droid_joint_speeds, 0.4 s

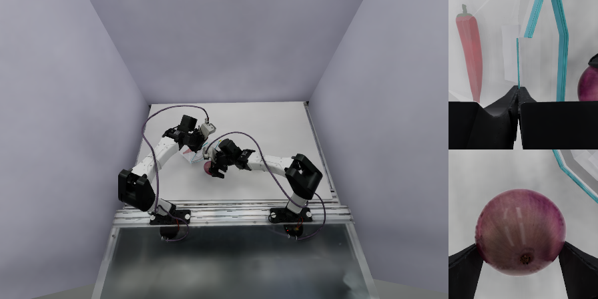R joints 52 99 63 -8 -24 -22, 225 81 102, 7 77 -63, 100 -9 0, 76. L joints -23 86 72 -45 11 25, 322 150 159, 40 -38 -84, -76 -65 -7, 1. Camera -152 13 951, 50 1 -87, -1 -100 -2

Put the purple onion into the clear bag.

[0.05, -0.25, -0.20, 0.43, 0.34, 0.60, 0.39, 0.00, 0.00, 0.00, 0.00, 0.00, 0.00, 1.00]
